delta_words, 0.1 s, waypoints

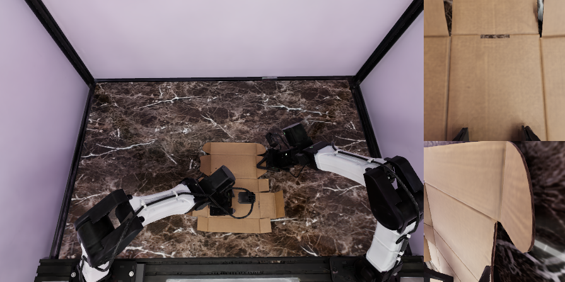R 171 890 311, -68 73 3, 73 68 2, 2. L 63 891 174, 53 85 -1, -2 0 -100, 44. Camera 908, -1 91 42, 100 1 0

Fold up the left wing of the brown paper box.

R right 4 up 25 near 2 tipaway 10 tipright 1 close 1 L left 8 down 12 near 2 tipnear 1 ccw 1 tipleft 3 open 1
